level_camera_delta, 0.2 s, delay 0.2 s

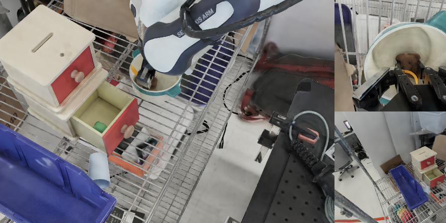R -47 845 576, -16 99 -3, -34 -9 -94, 33. Camera 864, 0 87 50, 100 0 0

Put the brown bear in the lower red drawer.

R509428504500502499468
